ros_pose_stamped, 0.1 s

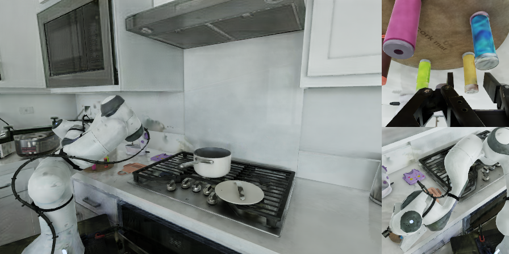R 574 -202 60, 38 -53 -75, 80 60 -1, 42. Camera -811 -56 465, 82 -54 -17, -55 -84 -1
pose: {position: {x: 0.5738, y: -0.2021, z: 0.0598}, orientation: {x: 0.418, y: 0.838, z: -0.162, w: 0.310}}
gripper: {position: 0.0418}

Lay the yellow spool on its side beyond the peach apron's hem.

pose: {position: {x: 0.5793, y: -0.2025, z: 0.0519}, orientation: {x: 0.415, y: 0.840, z: -0.157, w: 0.313}}
gripper: {position: 0.0414}
